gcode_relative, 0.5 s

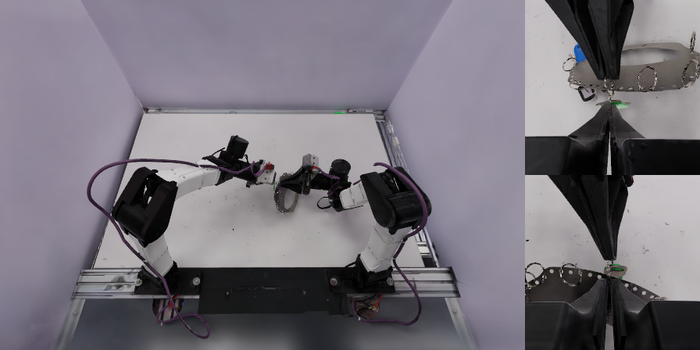R 311 -70 102, 16 99 -5, 99 -16 1, 2. L 315 -25 106, -4 -88 -47, -92 21 -32, 2. Camera -110 11 854, 52 -1 -86, -1 -100 0

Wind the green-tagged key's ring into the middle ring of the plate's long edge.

T1 G91 G1 X0.4 Y-0.3 Z-0.3 A0.0 B0.0 C0.0 S0.0
T2 G91 G1 X-0.9 Y0.1 Z-0.3 A-0.5 B0.8 C3.7 S0.0
